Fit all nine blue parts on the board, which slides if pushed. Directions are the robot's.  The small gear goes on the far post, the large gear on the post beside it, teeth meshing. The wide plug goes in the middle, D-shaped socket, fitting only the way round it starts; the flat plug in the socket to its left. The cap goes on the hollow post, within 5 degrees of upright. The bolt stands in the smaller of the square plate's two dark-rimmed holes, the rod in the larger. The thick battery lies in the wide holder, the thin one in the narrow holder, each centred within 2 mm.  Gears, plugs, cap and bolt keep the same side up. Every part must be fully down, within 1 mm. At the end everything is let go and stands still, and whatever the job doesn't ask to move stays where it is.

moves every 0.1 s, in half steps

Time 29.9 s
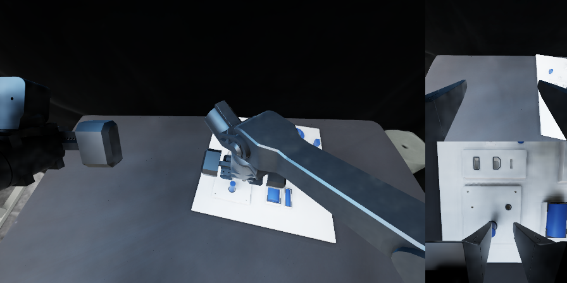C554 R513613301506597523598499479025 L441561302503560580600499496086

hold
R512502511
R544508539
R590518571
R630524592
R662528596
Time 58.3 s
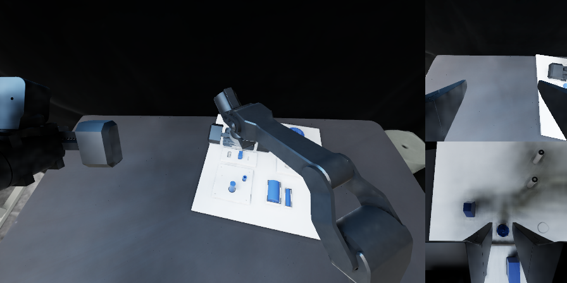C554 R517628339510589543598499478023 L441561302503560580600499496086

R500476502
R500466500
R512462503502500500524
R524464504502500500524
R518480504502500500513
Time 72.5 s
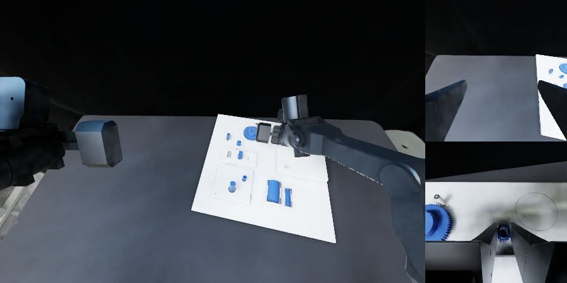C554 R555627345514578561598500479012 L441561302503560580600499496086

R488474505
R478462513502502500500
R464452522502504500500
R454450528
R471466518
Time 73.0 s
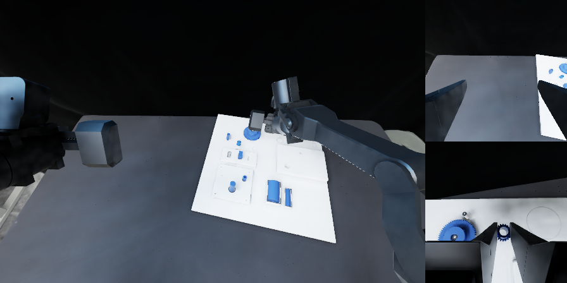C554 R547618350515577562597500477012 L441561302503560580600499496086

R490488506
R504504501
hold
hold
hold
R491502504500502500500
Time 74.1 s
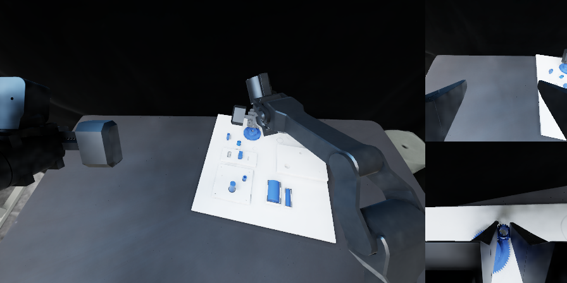C554 R535621358516577561597499475012 L441561302503560580600499496086

R484504508
hold
hold
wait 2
R501500504
R502500509
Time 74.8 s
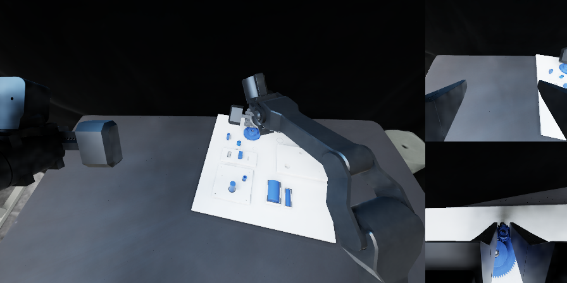C554 R534622359516577562597499475012 L441561302503560580600499496086

R504500511
R503502507
R503502507
R501504506
R500504508
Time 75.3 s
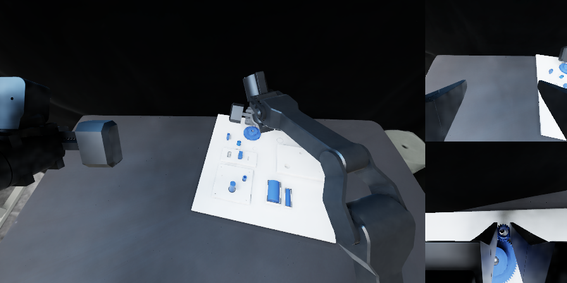C554 R535622361516577562597499475012 L441561302503560580600499496086

R501506506
R501504506500502500500
R501506504
R498510501
R500510498
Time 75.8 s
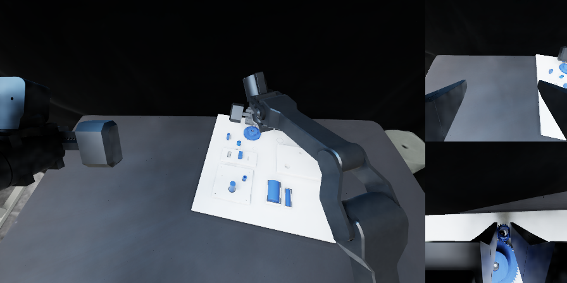C554 R535623362517577561597499474012 L441561302503560580600499496086

R500508500
R500508500
R500506500
R500510500
R500510500
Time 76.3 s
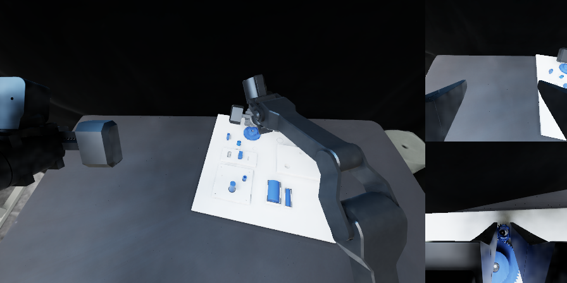C554 R535625362517577561597499474012 L441561302503560580600499496086

R500508500
R500508500
R500512498
R500510498
R498508500
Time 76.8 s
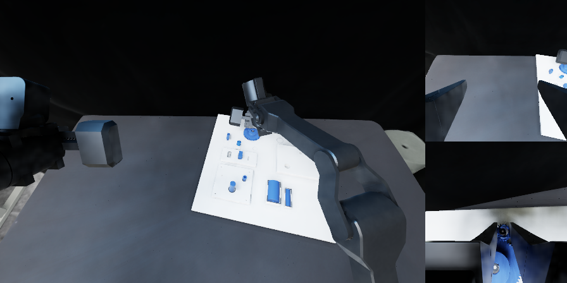C554 R535627361517577561597499474012 L441561302503560580600499496086

R500508500
R500508500
R498508500
R498510500
R498508500
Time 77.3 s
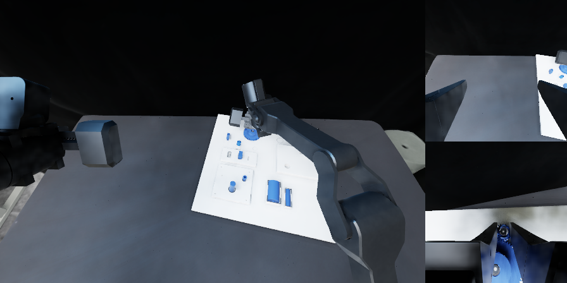C554 R535628362517577562597500474012 L441561302503560580600499496086

R498506500
R500506498
R499506498
R500508498
R500506498
R500504500
R500500500
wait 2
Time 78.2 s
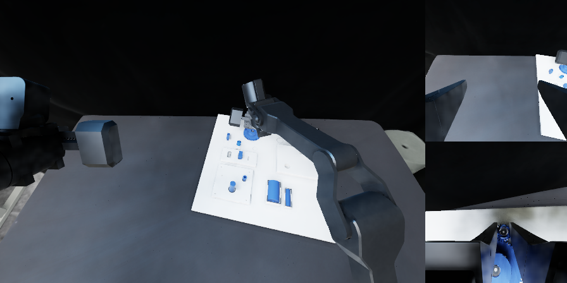C554 R535628362517577562597500474012 L441561302503560580600499496086

hold
R500502500500500500513
R502500500500500500513
R500496498500500500508
R500486500
R500480502
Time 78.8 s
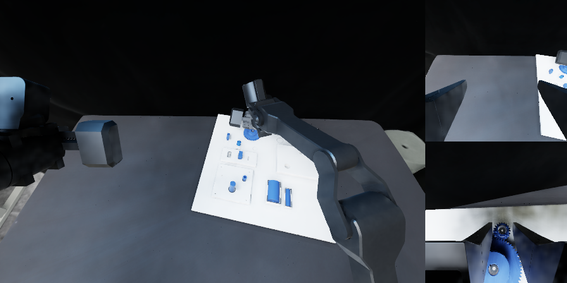C554 R536628361517577561597499474024 L441561302503560580600499496086

R501482502
R504478491502500499536
R507470479504498499536
R506478485502498500523
R503490495
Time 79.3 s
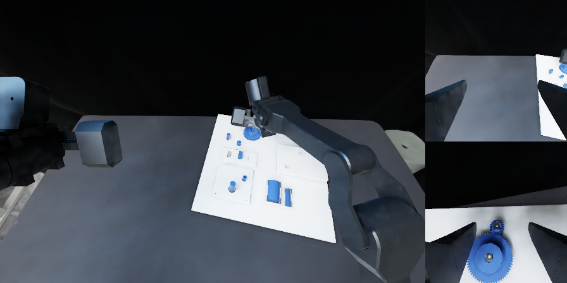C554 R537624359517577562597500475062 L441561302503560580600499496086

R502494500
hold
R500496502
R500496502
R498496501
R498496501
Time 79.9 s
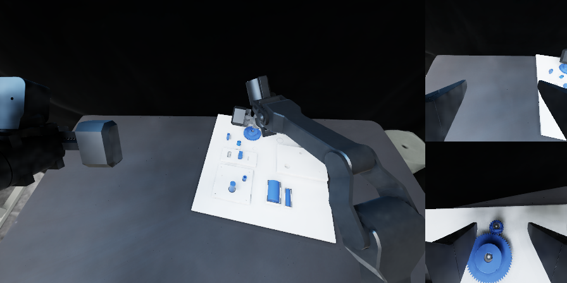C554 R537624359516577562597500475061 L441561302503560580600499496086

hold
hold
hold
R503494497
R511476490502498500500
R521448482502496500500
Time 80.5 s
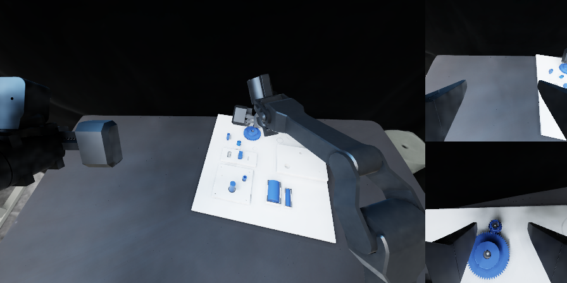C554 R538620358516576563597500476061 L441561302503560580600499496086

R529424472504494501500
R535406457504492501500
R540394442506490501500
R546386429506490499500
R548388417506488499500
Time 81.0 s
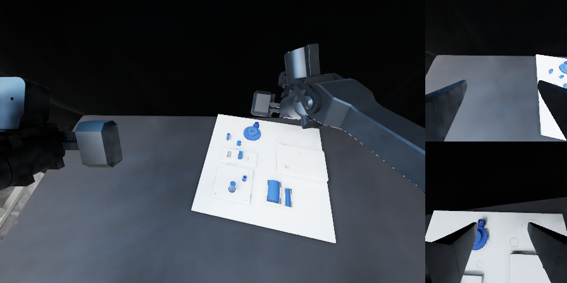C554 R547594345510573567599502483061 L441561302503560580600499496086

R547392404508488500500
R543400395510488500500
R539414388509488498500
R531426386509486496500
R528442391509488496500
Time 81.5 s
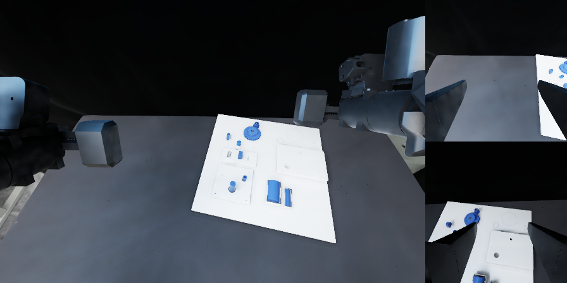C554 R558570319503567574600502494061 L441561302503560580600499496086

R521454400509490498500
R517466411509492498500
R511478427507492497500
R507486446505494497500
R503494468
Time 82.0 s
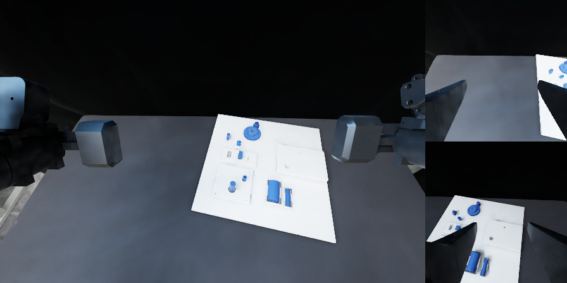C554 R561562301499562578600501501061 L441561302503560580600499496086

R501498486
hold
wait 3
L503502505
L510504519498502500500
L520504538496502499500
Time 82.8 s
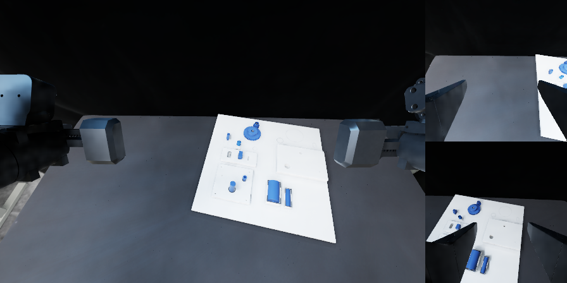C554 R561562300499562578600501501061 L442562304504561579600499496086

L532512555494504499500
L545518570492506498500
L558530584490508500500
L571540593490506500500
L582554597490506500500
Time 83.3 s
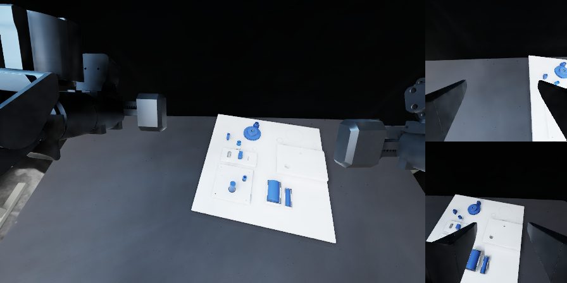C554 R561562300499562578600501501061 L456569323508567574600498490086

L594568596488508499500
L606582591487510501500
L612592582489508502500
L614602572489508504500
L615606560491508504500
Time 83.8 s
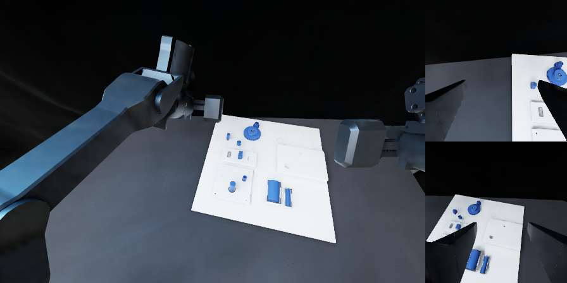C554 R561562300499562578600501501061 L483593344512575565599499483086

L609608544491508502500
L600606530491506502500
L588596521493506503500
L571580513495504503500
L552562508498504501500
